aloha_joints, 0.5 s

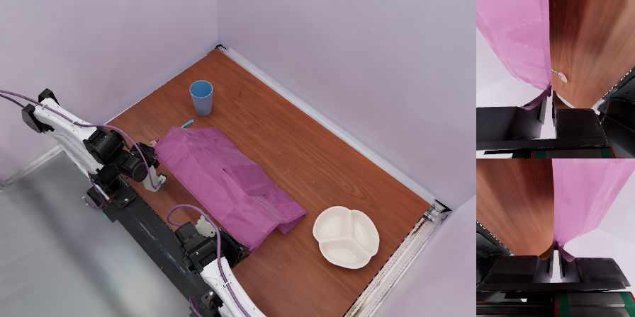R joints 81 50 45 -75 43 -12, 135 -227 158, 69 0 -72, 72 -3 69, 8. L joints -76 50 44 -70 -42 23, 150 222 157, 69 0 -73, -73 5 -69, 9. Camera -99 -430 1192, 36 36 -86, 71 -71 0
[-1.325, 0.881, 0.767, -1.219, -0.733, 0.398, 0.10, 1.409, 0.871, 0.782, -1.317, 0.755, -0.202, 0.09]

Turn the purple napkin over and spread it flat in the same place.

[-1.459, 0.957, 0.570, -1.098, -0.570, 0.184, 0.00, 1.562, 0.930, 0.559, -1.226, 0.576, 0.027, 0.00]
